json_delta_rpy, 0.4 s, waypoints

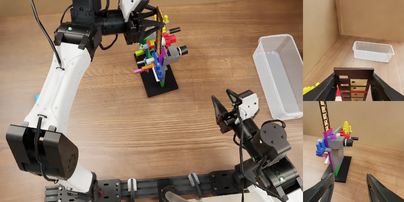R 217 -169 240, 93 34 -14, 35 -94 -1, 45. L 392 3 374, 23 -95 -23, -97 -24 0, 43. Camera -41 47 891, 37 -2 -93, -8 -100 -1

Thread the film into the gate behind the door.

{"right": {"position": {"x": 0.2, "y": -0.5, "z": -0.4}, "rotation": {"roll": 0.0, "pitch": -0.3, "yaw": -0.1}, "grip": 0.48}, "left": {"position": {"x": -2.1, "y": 5.8, "z": -16.0}, "rotation": {"roll": 0.6, "pitch": 1.8, "yaw": 0.6}, "grip": 0.35}}
